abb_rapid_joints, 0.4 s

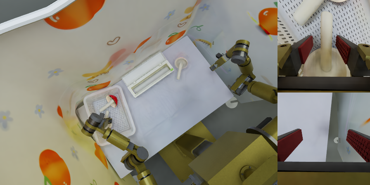R joints -59 84 -109 116 24 -144 -146, 402 -435 112, -3 -3 -100, -2 -100 3, 83. L joints 19 100 46 43 -148 99 65, 592 381 49, 11 -19 -98, -74 -68 5, 47. Camera 437 210 1334, 12 -9 -99, -62 -79 0
T_ROB_R: MoveAbsJ [-59.0,83.7,-108.8,115.7,24.0,-143.7,-146.5], vmax, fine, tool0;
T_ROB_R: g_MoveTo 83.0;
T_ROB_L: MoveAbsJ [19.1,99.6,46.2,42.6,-147.6,99.0,65.3], vmax, fine, tool0;
T_ROB_L: g_MoveTo 46.6;

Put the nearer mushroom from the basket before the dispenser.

T_ROB_L: MoveAbsJ [19.1,99.5,46.2,42.4,-147.7,99.0,65.6], vmax, fine, tool0;
T_ROB_L: g_MoveTo 0.0;
